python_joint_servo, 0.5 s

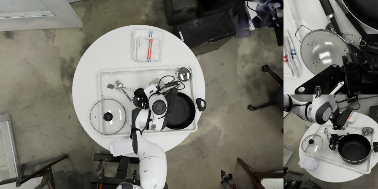R joints -32 56 18 -89 -21 155 -87, 717 -195 168, 24 0 -97, -96 12 -24, 7. Camera 650 -115 1526, 4 0 -100, 8 -100 0
arm.servo_j([-0.561, 0.985, 0.312, -1.556, -0.375, 2.701, -1.515])
arm.gripper.move(0.007)

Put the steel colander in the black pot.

arm.servo_j([-0.670, 0.860, 0.222, -1.763, -0.320, 2.822, -1.370])
arm.gripper.move(0.000)
